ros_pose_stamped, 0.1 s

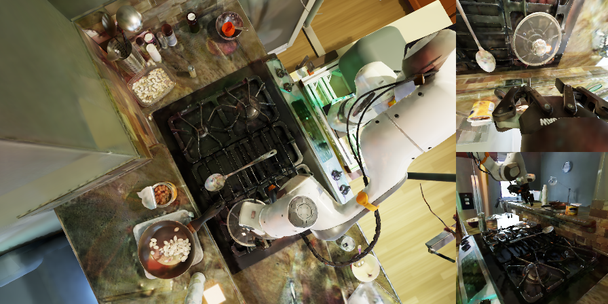R 628 190 232, 42 18 -89, -4 98 18, 65. Camera 585 -29 1058, -3 -6 -100, -89 45 0
pose: {position: {x: 0.6278, y: 0.1900, z: 0.2319}, orientation: {x: 0.000, y: 0.972, z: 0.092, w: 0.217}}
gripper: {position: 0.0654}

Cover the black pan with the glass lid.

pose: {position: {x: 0.5985, y: 0.1942, z: 0.2167}, orientation: {x: -0.084, y: 0.961, z: 0.071, w: 0.254}}
gripper: {position: 0.0656}
